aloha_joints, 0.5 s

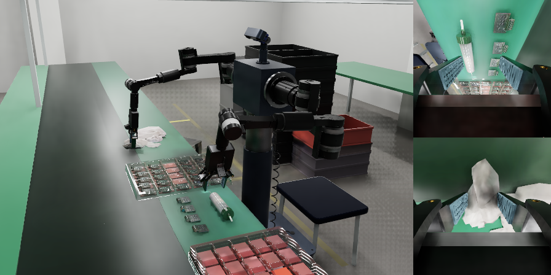R joints -8 52 -46 88 76 8, 589 -459 46, 10 0 -99, 0 -100 0, 53. L joints -2 13 -86 69 -90 82, 418 421 163, -1 -35 -94, 100 -1 0, 67. Camera 914 1670 859, -33 -88 -34, -94 35 0
[-0.041, 0.222, -1.494, 1.208, -1.567, 1.424, 0.79, -0.147, 0.912, -0.805, 1.531, 1.322, 0.140, 0.62]

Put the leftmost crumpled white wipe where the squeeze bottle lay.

[-0.041, 0.222, -1.494, 1.208, -1.567, 1.424, 0.80, -0.076, 0.757, -1.043, 1.531, 1.393, 0.229, 0.59]
